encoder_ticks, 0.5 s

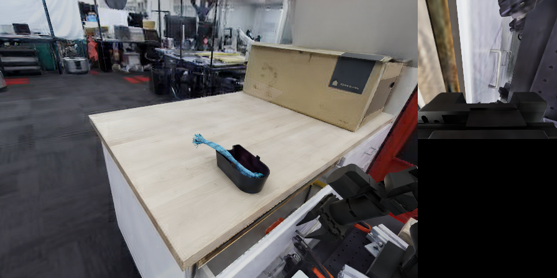R joints 20 62 16 -15 10 103, 219 93 -74, 51 0 -86, -86 -7 -51, 34. Camera 98 558 393, 69 -55 -48, -59 -80 8
2276,2754,2227,1881,2164,3225,34

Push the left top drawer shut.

2249,2830,2255,1981,2152,3192,35
